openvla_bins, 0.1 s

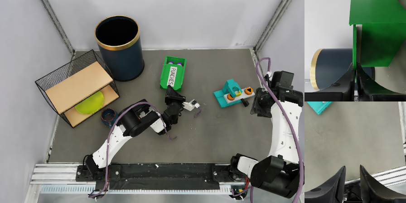R 440 43 852, 16 9 98, 94 29 -18, 26. L 96 -73 1049, 20 -86 46, 2 48 88, 4. Camera 965, -3 -48 -87

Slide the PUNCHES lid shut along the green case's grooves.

128 128 128 128 128 128 77 127 130 127 128 128 128 0
